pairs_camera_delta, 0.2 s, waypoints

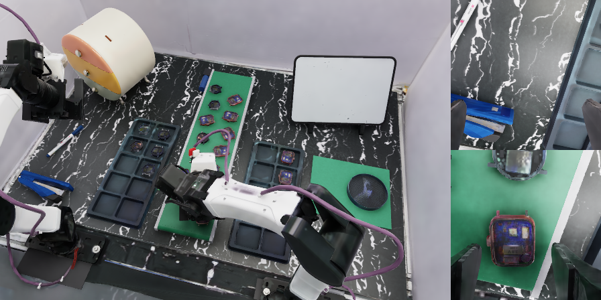R -55 155 885, 0 8 100, 100 -4 0, 56. L -413 -85 883, -1 4 100, 100 0 1, 89. Camera 888, 0 -55 -83

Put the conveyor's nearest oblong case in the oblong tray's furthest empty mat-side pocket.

R: position x=-3 y=+9 z=+12 rotation rx=+0.2 ry=-0.4 rz=+0.0 grip=+1 | L: position x=+0 y=+0 z=+0
